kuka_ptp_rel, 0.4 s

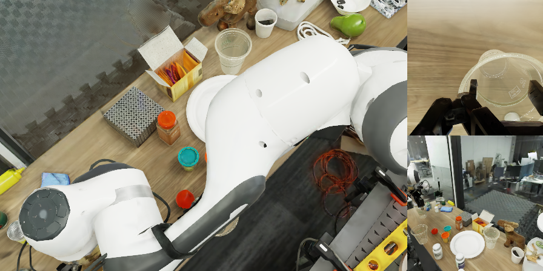R joints 5 59 48 -87 -49 122 66, 520 470 131, -1 0 -100, 0 100 0, 58. Camera 289 415 989, 29 -29 -91, -71 -71 0

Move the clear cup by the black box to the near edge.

PTP_REL {A1 -0.20, A2 0.20, A3 0.32, A4 -0.03, A5 -0.39, A6 -0.12, A7 0.17}
GRIP(58.0)
